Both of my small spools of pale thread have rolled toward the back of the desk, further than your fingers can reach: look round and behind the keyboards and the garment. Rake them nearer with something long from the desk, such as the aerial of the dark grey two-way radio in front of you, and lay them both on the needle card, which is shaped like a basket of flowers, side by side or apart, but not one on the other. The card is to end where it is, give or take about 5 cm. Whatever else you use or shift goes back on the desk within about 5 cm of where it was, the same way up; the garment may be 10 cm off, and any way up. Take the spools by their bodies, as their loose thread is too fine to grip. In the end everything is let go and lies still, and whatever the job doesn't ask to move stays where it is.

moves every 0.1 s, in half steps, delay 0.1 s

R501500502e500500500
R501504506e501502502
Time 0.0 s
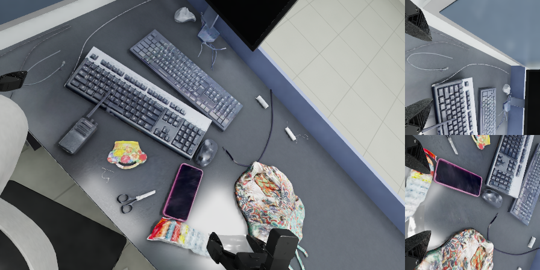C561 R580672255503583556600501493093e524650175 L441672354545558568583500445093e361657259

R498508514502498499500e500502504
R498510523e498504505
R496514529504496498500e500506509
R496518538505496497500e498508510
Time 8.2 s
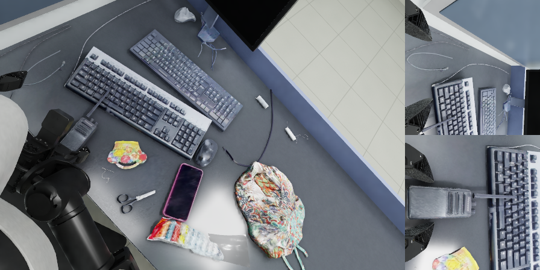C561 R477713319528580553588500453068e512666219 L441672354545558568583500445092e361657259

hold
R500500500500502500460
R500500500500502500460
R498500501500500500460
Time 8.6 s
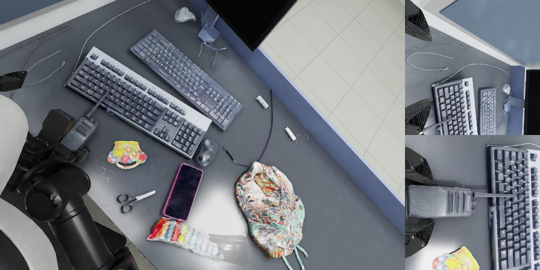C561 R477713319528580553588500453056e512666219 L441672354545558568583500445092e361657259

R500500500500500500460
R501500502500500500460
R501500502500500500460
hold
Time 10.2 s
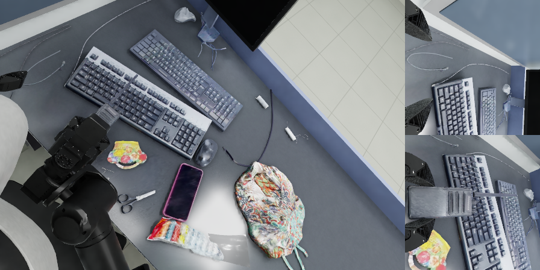C561 R492687322523567570582525449052e521664207 L441672354545558568583500445092e361657259

R552432483528510515490
R530458490515506508490e509484455
R510484493e495496480
R499494498
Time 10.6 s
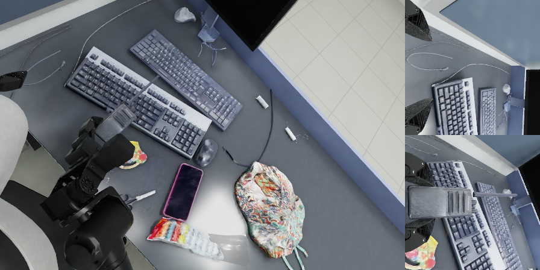C561 R500677320521558578577539450052e527660196 L441672354545558568583500445092e361657259

R500492500
R498492501
R500494500
R500496500
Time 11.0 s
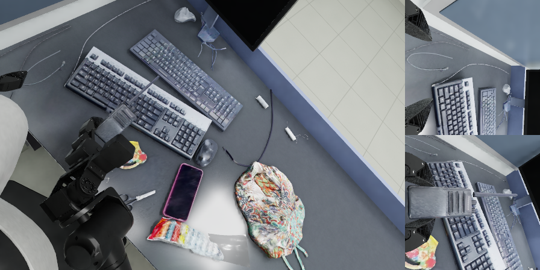C561 R500677320521558578577539450052e526660195 L441672354545558568583500445092e361657259

hold
R503500505e501500502
R509508518502502504490e503502510
R518518536503502510490e505504520
R534524555503504514490e510506530
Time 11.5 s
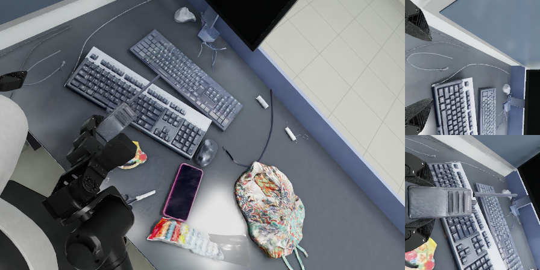C561 R500678322520558579576542450052e526660197 L441672354545558568583500445092e361657259

R553524572504508518490e512506543
R572522587506512522490e515506553
R593516599509516527490e518506560
R618502609512522534490e522502567
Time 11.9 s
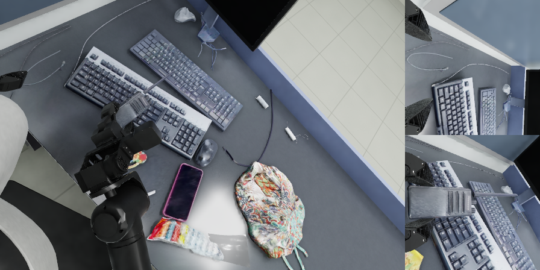C561 R510683337515558580566555448052e529661205 L441672354545558568583500445092e361657259

R645486614518528540490e522498572
R670468615524534544490e524494575
R694452610528540549490e525490579
R715436597534544550490e526484581
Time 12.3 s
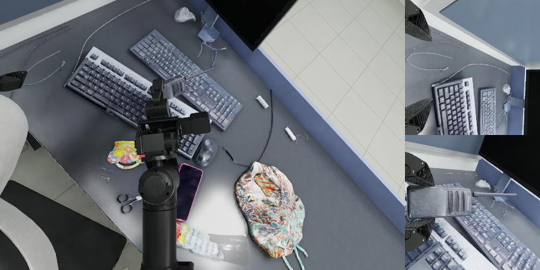C561 R538679359514551585534578448052e533660218 L441672354545558568583500445092e361657259

R732424578540550554490e525478579
R741422556543554557490e524474577
R743430532543554557490e524470575
R738440508544556558490e523466574
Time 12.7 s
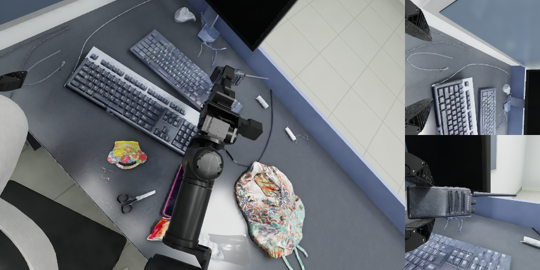C561 R584665373528534590483594470052e538656233 L441672354545558568583500445092e361657259

R726456485544556558490e522464567
R699478469542554555490e518464560
R670500461538550555490e516464555
R636518460533544553490e513464549
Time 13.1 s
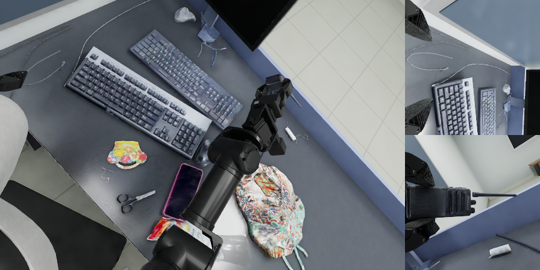C561 R627659369551523583442581513052e542650246 L441672354545558568583500445092e361657259

R608526461529540546490e512466543
R578532468524534540490e510470535
R551534477519526533490e508474530
R531526487512518525490e506480522
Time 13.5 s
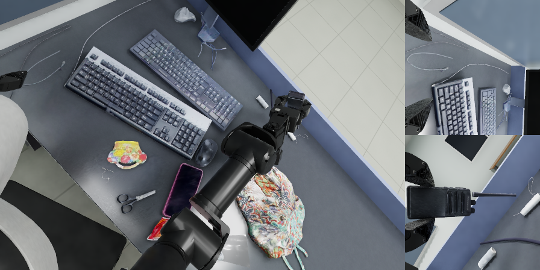C561 R647666362565527572429554544052e544644254 L441672354545558568583500445092e361657259

R517514494508510516490e504488513
R506502499505504506490e501494506
hold
hold
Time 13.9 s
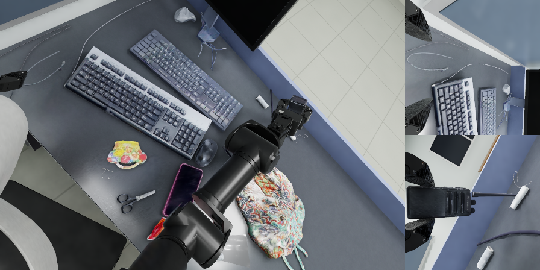C561 R651669360567530568427545552052e545641256 L441672354545558568583500445092e361657259

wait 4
R511494504500492500490
R521488507500486500490
R532484502499488498490
R523498502499488498490
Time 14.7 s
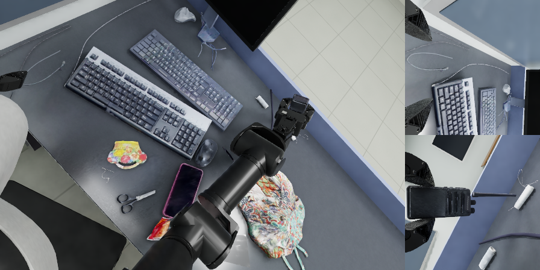C561 R653667361562529573424544547052e548638256 L441672354545558568583500445092e361657259

R515518504498488501490
R509532496498494501490
R502530495
R498524496
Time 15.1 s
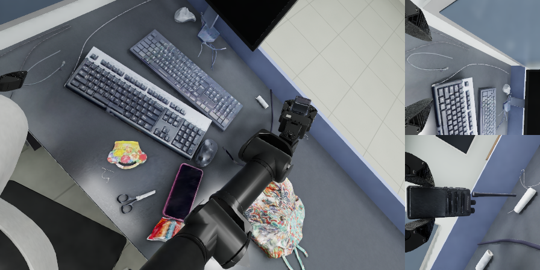C561 R655670362558529577421545542052e553633256 L441672354545558568583500445092e361657259

R494512492
R490500489
R480498487496500502490
R475502485495500504490
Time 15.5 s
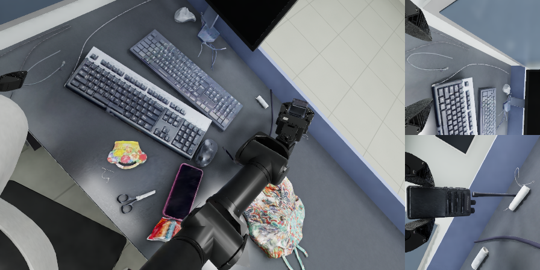C561 R654673360558530576421545542052e551636255 L441672354545558568583500445092e361657259

R476494487496500502490
R480500487495500503490
R481498489
R484496490496500502490
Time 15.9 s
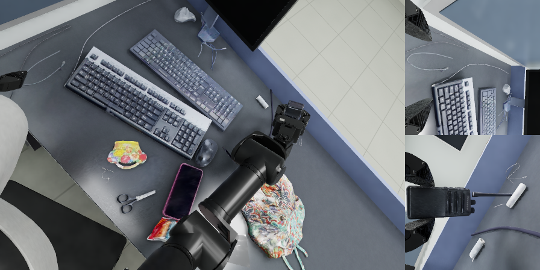C561 R649673357557534575420544541052e547642251 L441672354545558568583500445092e361657259

R484500490
R485498492496500502490
R488498493
R488498495496500502490e504506485
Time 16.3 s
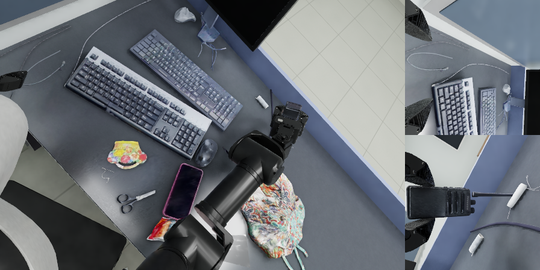C561 R646673356557537574419543540052e546645249 L441672354545558568583500445092e361657259

R491500495e506504486
R493496495
R490500494
R491500495498498501490
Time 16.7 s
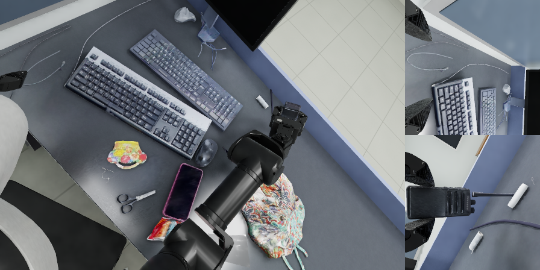C561 R645672355556538573419543540052e546646248 L441672354545558568583500445092e361657259

R491500495
R494498496498500501490
R494500496
R492500497498500501490
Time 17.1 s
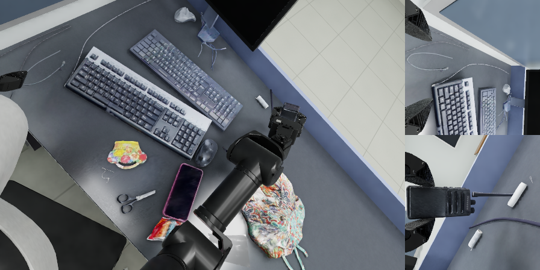C561 R644672354556539573419543539052e545647247 L441672354545558568583500445092e361657259

R492500497
R494500496498498501490
R494500496
R494500496497500499490
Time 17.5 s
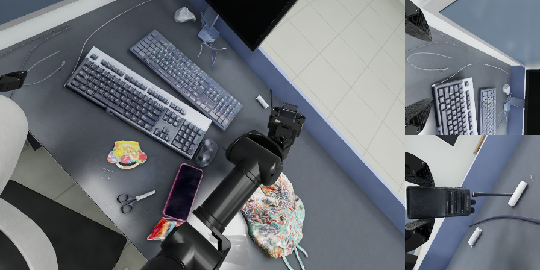C561 R642672353555540573418542539052e545647246 L441672354545558568583500445092e361657259

R496500495
R495498498498500501490
R492500497
R493498499
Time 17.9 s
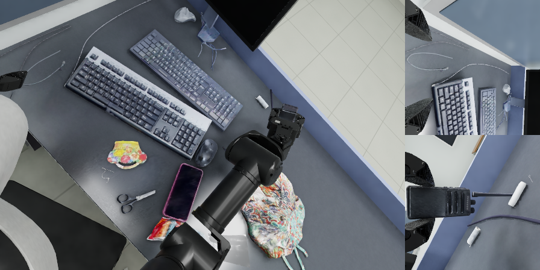C561 R642672352555542572418542539052e545648246 L441672354545558568583500445092e361657259

R494500501
hold
hold
hold
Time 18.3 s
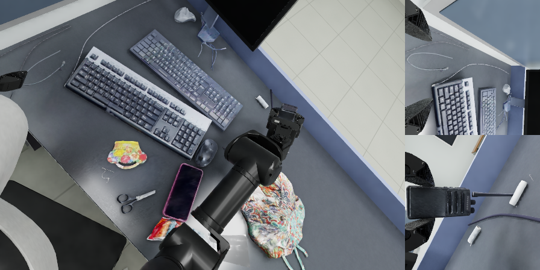C561 R641672352555542572418542539052e544648246 L441672354545558568583500445092e361657259

hold
R499502507
R498504514
R495502509
R495498498
R490498485
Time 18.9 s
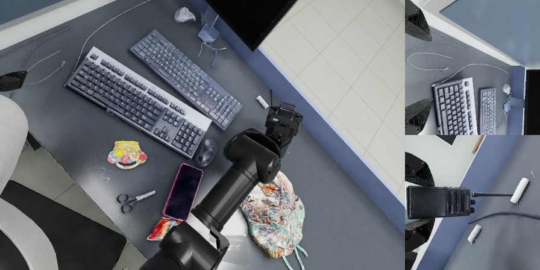C561 R640673354555542572418542538052e544648246 L441672354545558568583500445092e361657259

R484500477
R482502473
R485500478
R485500478
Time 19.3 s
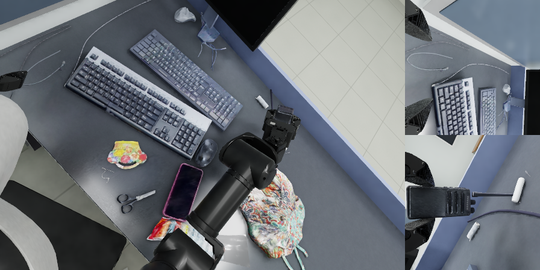C561 R637672350555542572418542538052e542651242 L441672354545558568583500445092e361657259

R484500477e498512472
R484502477e498512470
R487500478
R486498480
